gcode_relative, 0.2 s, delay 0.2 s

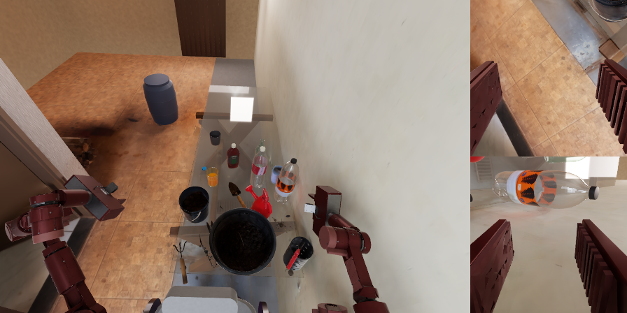R 396 -363 465, 78 4 -63, 63 0 78, 32. L 382 367 473, 56 -2 -83, -53 -78 -33, 51. Camera -41 -58 1160, 68 -1 -73, 2 -100 3

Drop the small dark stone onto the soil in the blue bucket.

T1 G91 G1 X4.3 Y5.0 Z-18.1 A-2.1 B2.7 C0.3 S31.5
T2 G91 G1 X0.0 Y0.0 Z0.0 A0.0 B0.0 C0.0 S50.3
